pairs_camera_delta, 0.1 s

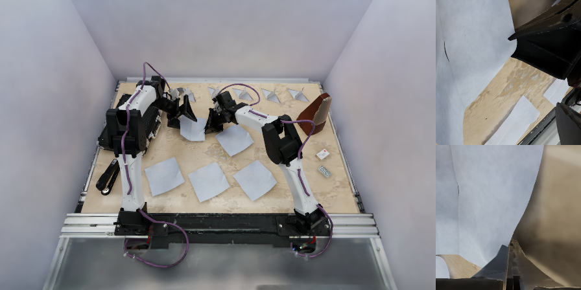R -64 -66 992, -67 18 72, 74 25 62, 0. L -136 -100 945, 71 32 63, 71 -35 -61, 87. Camera 856, 0 -48 -88

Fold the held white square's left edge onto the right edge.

R: position x=+7 y=+12 z=+8 rotation rx=-1.8 ry=+2.6 rz=-1.3 | L: position x=+9 y=-8 z=-6 rotation rx=+0.8 ry=+7.2 rz=-5.0 grip=+1
